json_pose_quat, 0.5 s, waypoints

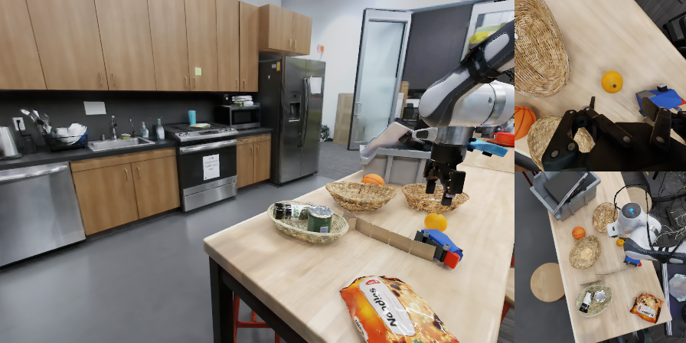R 407 -274 105, -3 0 -100, -81 58 3, 84. Camera 66 493 403, 84 -44 -32, -46 -89 1
{"arm": {"position": [0.407, -0.274, 0.105], "rotation": [0.016, 0.458, -0.889, -0.007], "gripper": 0.084}}

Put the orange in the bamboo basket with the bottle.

{"arm": {"position": [0.400, -0.288, 0.087], "rotation": [0.002, 0.460, -0.888, 0.001]}}
